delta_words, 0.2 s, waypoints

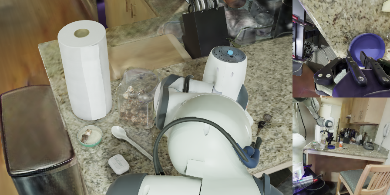R 164 837 645, -1 100 4, 19 -4 98, 27. Camera 907, 0 70 71, 100 0 0

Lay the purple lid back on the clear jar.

R right 5 down 1 near 7 tipnear 3 cw 1 tipright 1 open 1
